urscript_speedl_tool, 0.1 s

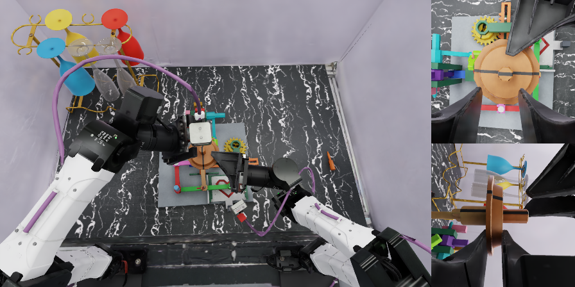R 7 610 199, -99 3 13, -4 -100 -8, 15. L -49 558 211, 75 64 16, 10 12 -99, 41. Camera 839, 1 93 37, 100 -1 0

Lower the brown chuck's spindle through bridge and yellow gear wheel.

speedl(in_tool([0.000, 0.000, 0.000, 0.00, 0.00, 0.00]), a=5) # right
rq_move(255) # right
speedl(in_tool([0.001, 0.005, 0.034, -0.07, -0.04, -0.01]), a=5) # left
rq_move(138) # left
